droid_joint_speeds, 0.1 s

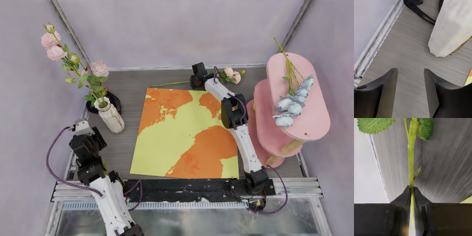R joints 22 154 133 -29 13 101, 626 -61 23, 66 3 -75, -74 -9 -66, 3. L joints 31 21 28 -32 5 2, 191 402 171, 82 38 -43, 42 -91 0, 40. Camera -156 13 955, 49 2 -87, -1 -100 -3

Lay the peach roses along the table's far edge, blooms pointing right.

[-0.01, 0.02, -0.08, 0.10, 0.00, 0.00, 1.00, 0.00, 0.00, 0.00, 0.00, 0.00, 0.00, 0.53]
